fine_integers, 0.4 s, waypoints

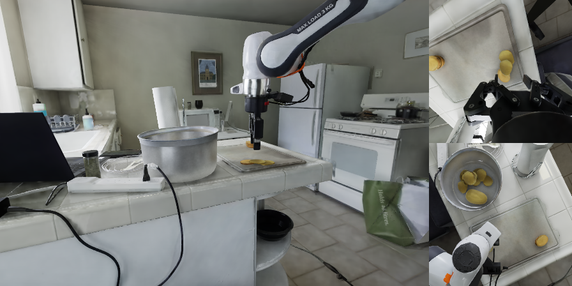R 621 65 76, 3 -4 -100, -65 75 -5, 71. Camera 219 692 243, 67 -71 -21, -73 -68 -3
62087,6513,7577,-10912,29261,-703,7111

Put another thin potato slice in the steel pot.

60976,4684,5009,-10885,29218,-339,7150
